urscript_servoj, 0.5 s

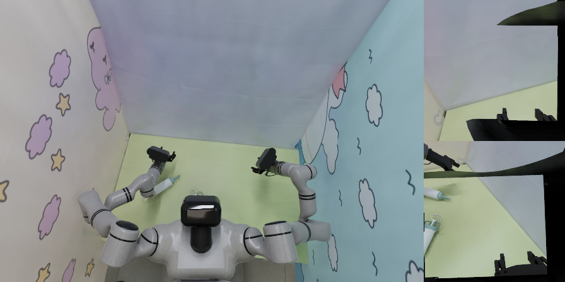R joints 12 92 -74 -108 -119 -90 137, 378 -262 199, 46 33 -82, 78 -59 20, 51. L joints -28 -87 142 97 6 -48 -65, 480 188 125, 78 -13 -61, -30 -94 -19, 62. Camera -95 -13 1316, 47 -2 -88, -1 -100 2
servoj([0.2062, 1.6085, -1.2873, -1.8769, -2.0703, -1.5761, 2.3933]) # right
rq_move(43) # right
servoj([-0.4934, -1.5187, 2.4796, 1.6947, 0.0998, -0.8321, -1.1336]) # left
rq_move(0) # left

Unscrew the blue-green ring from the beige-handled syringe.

servoj([0.4947, 1.4580, -1.3944, -1.8782, -1.9654, -1.8232, 2.4264]) # right
rq_move(47) # right
servoj([-0.8573, -1.3622, 2.5583, 1.7151, -0.5923, -1.0201, -0.8434]) # left
